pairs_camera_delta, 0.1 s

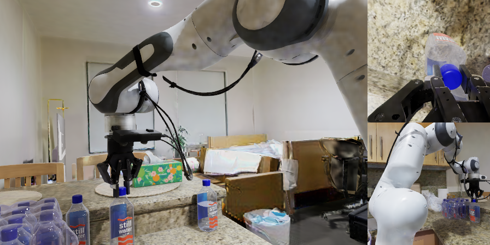R -180 199 692, 4 100 -2, -72 1 -70, 29. Camera 381, -3 -100 2

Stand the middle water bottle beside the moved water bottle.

position x=+30 y=+0 z=+28 rotation rx=+0.3 ry=-0.1 rz=+0.1 grip=-29
